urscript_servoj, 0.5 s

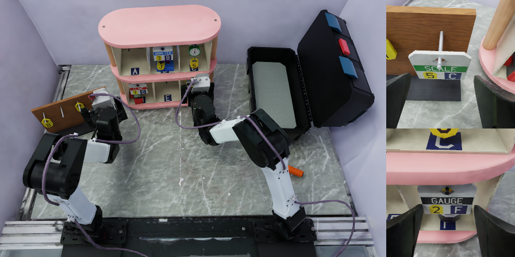R joints 38 126 68 57 33 -1, 510 -23 130, 100 9 0, 9 -100 2, 64. L joints -12 95 30 49 -34 -9, 418 314 109, 90 39 -20, 40 -92 2, 79. Camera -185 13 961, 52 -3 -85, -2 -100 2
servoj([0.6570, 2.2037, 1.1875, 0.9883, 0.5679, -0.0199]) # right
rq_move(68) # right
servoj([-0.2060, 1.6570, 0.5266, 0.8521, -0.5964, -0.1532]) # left
rq_move(23) # left

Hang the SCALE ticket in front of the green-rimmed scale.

rq_move(188) # right
servoj([-0.1949, 1.6814, 0.5480, 0.8700, -0.5874, -0.1328]) # left
rq_move(20) # left
